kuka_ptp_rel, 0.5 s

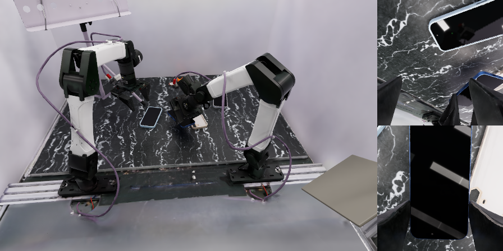R joints 45 88 49 -10 9 14, 280 -57 71, 57 33 -75, 47 -88 -3, 72. L joints -22 112 100 -77 0 -74, 327 136 129, 0 0 -100, 79 -61 0, 84. Camera -503 -10 719, 75 -6 -66, -9 -100 0

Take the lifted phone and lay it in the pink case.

R: PTP_REL {A1 -5.37, A2 0.62, A3 -0.53, A4 0.35, A5 1.85, A6 1.12}
R: GRIP(55.0)
L: PTP_REL {A1 1.93, A2 -0.85, A3 -0.54, A4 0.12, A5 0.33, A6 0.02}
L: GRIP(84.7)
